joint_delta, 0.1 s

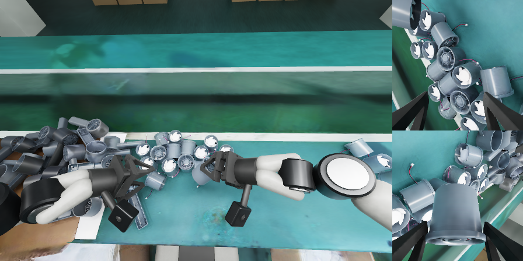R joints -30 68 -47 -126 -51 -34 -24, 369 -53 176, 19 69 -70, 5 70 71, 60. L joints -17 93 -37 -142 -22 -11 -29, 349 126 174, 28 -56 -78, -60 53 -60, 57. Camera 259 -25 581, 50 4 -87, 2 -100 -3

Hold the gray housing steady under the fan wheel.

R483502497478442461479485 L494526492470465524458501
